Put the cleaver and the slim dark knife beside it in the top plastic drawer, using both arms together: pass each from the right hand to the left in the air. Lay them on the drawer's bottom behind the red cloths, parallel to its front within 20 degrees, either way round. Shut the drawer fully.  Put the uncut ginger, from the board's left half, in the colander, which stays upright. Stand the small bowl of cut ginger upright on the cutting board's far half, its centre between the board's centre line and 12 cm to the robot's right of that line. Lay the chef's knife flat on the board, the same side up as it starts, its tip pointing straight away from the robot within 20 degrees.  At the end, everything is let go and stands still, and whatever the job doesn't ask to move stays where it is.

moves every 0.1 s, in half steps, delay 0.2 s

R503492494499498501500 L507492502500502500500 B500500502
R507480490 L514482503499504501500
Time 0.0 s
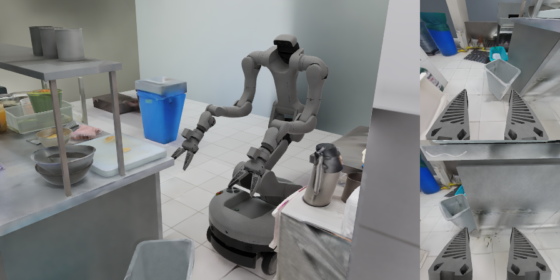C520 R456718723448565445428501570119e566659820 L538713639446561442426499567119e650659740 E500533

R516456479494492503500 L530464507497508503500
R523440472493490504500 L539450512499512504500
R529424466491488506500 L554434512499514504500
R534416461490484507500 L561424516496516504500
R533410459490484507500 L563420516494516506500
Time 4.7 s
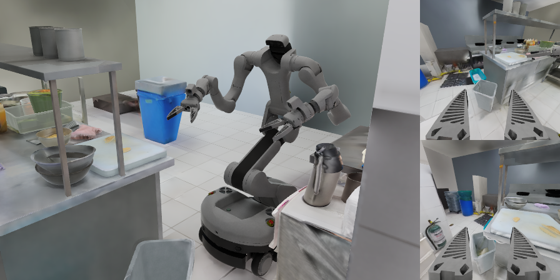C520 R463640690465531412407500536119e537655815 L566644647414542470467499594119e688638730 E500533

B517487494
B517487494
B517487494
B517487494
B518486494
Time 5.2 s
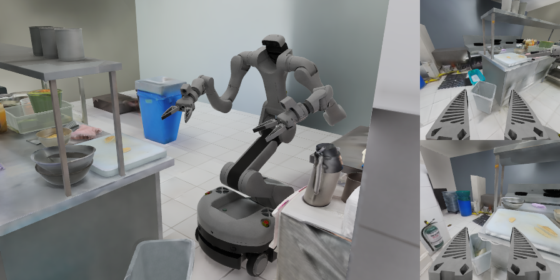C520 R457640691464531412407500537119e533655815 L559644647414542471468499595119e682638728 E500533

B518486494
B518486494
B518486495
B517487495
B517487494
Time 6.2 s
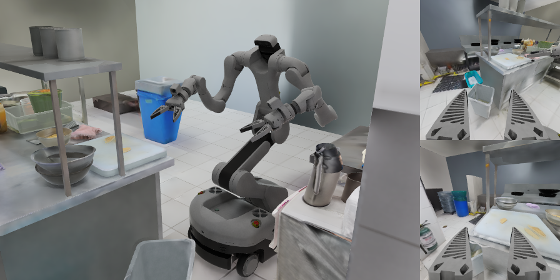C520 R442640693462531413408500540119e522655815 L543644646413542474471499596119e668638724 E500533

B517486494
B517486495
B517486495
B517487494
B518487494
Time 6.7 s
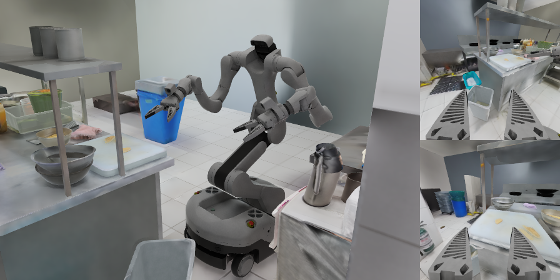C520 R435640694460531414409500542119e516655815 L535644646413542475472499596119e661638722 E500533

B518487494
B518487494
B518487494
B517487494
B517487494
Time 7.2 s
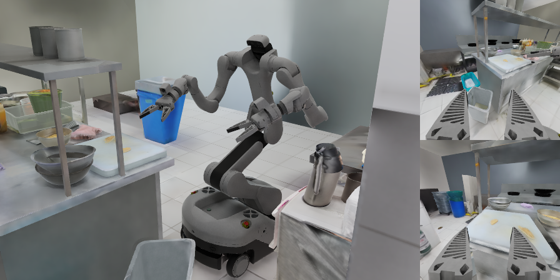C520 R427640696459531414410500543119e511655815 L527644646412542477474499596119e654638720 E500533

B517487494
B517486495
B518486495
B518486495
B518487494
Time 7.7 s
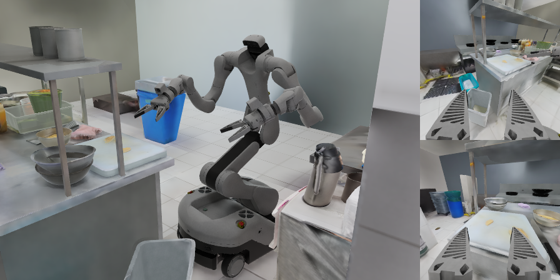C520 R419640697458531415410500544119e505655815 L518644646412542478475499597119e646638718 E500533

B518487494
B517487494
B517487494
B517487494
B517487494
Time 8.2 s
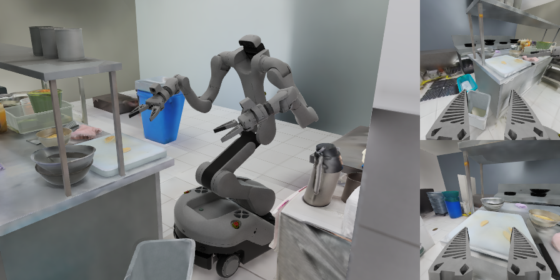C520 R413640699457531416411500546119e499655816 L511644646412542479477499597119e640638716 E500533

B518487494
B518487494
B518487495
B518486495
B517486494
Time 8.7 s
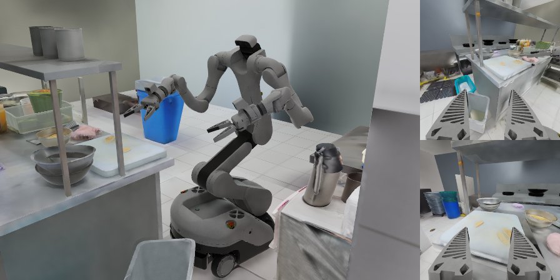C520 R406640700455531416412500547119e494655816 L503644646411542481478499598119e633638714 E500533

B517486494
B517487494
B517487494
B518487494
B518487494
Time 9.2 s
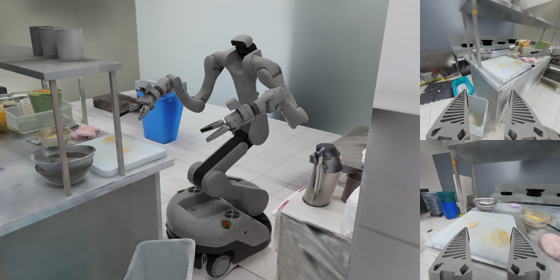C520 R398640702454531417412500548119e489655817 L495644647411542482479499598119e626638713 E500533

B518487494
B518487494
B518487495
B517487495
B517487495
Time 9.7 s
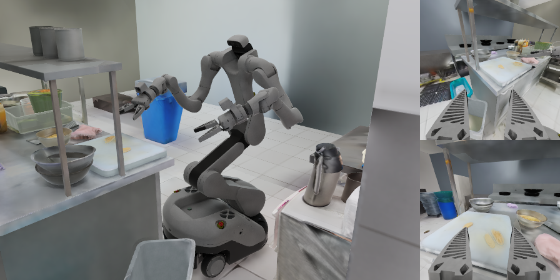C520 R391640704453531418413500549119e483655817 L486644647411542483481499598119e619638711 E500533

B517487494
B517487494
B518487494
B518487494
B518486494
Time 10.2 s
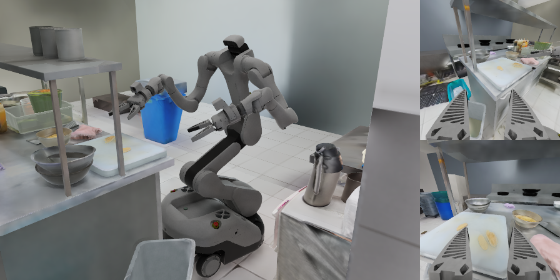C520 R384640706452531418414500551119e478655818 L479644648411542484482499598119e612638710 E500533

B518486494
B518486494
B518487494
B518487495
B517487495
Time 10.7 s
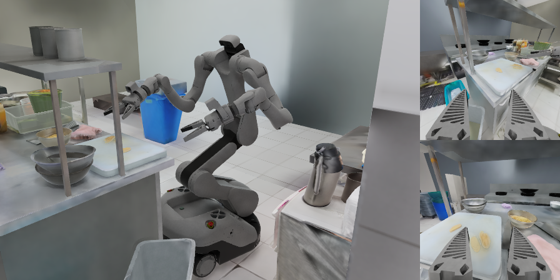C520 R376640709450531419415500552119e472655819 L470644649410542486484499599119e604638709 E500533

B517487495
B517487494
B517487494
B518487494
B518487494
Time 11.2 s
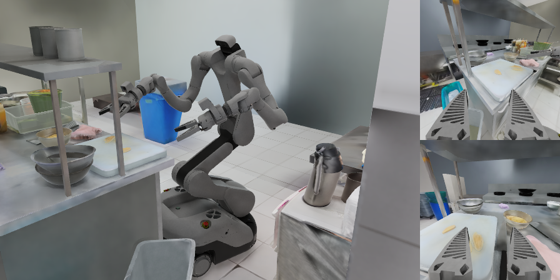C520 R370640711449531420415500553119e467655819 L463644650410542487485499599119e598638708 E500533

B518487494
B518487494
B518487494
B518487494
B518487494
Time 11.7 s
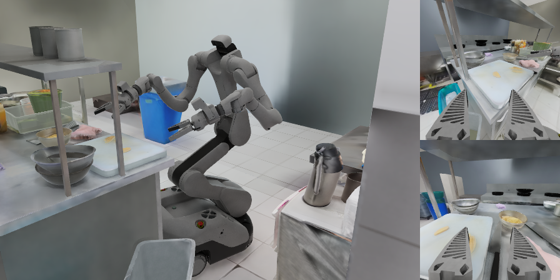C520 R363640713448531420416500555119e461655820 L455644651410542488487499599119e591638707 E500533

B517487494
B517487495
B517487495
B518487494
B518487494
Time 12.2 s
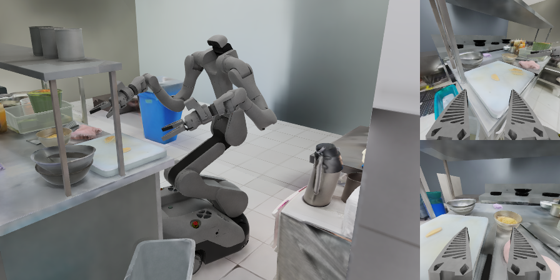C520 R356640715447531421417500556119e456655821 L447644652410542490488499599119e584638706 E500533

B518487494
B518487494
B518487494
B518487494
B517487495
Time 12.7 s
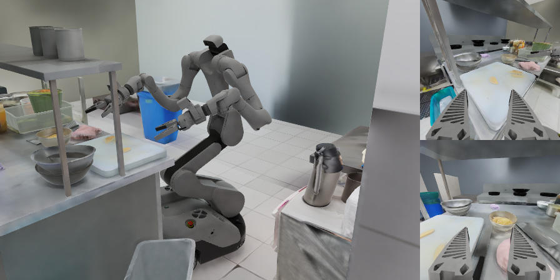C520 R348640718446531422418500557119e450655822 L438644653410542491490499599119e576638705 E500533

B517487495
B517487494
B518487494
B518487494
B518487494
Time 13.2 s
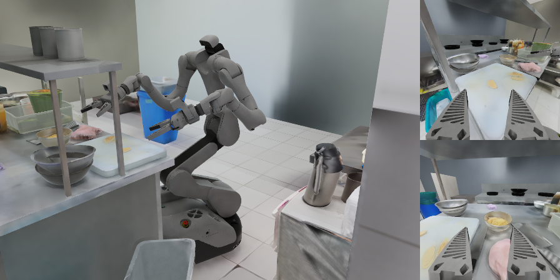C520 R342640721445531423419500558119e445655823 L431644654410542492491499600119e569638704 E500533

B518487494
B518487494
B518487495
B518487495
B518487494
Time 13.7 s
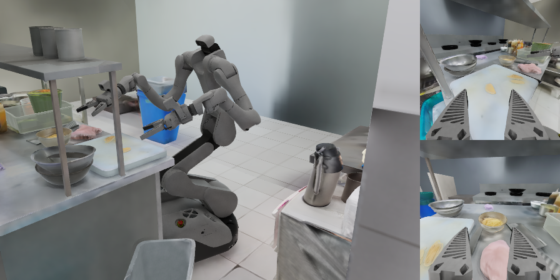C520 R335640723443531424420500559119e440655825 L423644656409542494493499600119e562638704 E500533

B513490496
B509493497
B506495499
hold
hold
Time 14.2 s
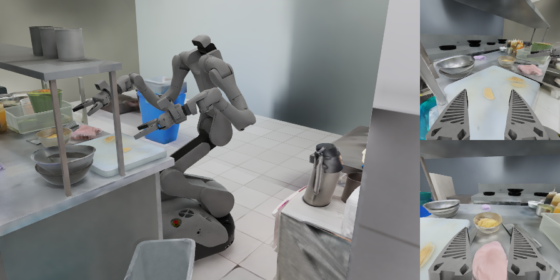C520 R330640725443531424420500560119e435655826 L417644657409542495494499600119e557638704 E500533

hold
hold
hold
R499502493502496501460 L494508499500498500460
R500504487505494503460 L489514499501494503460
R502504474512488504471 L478522495502484505468
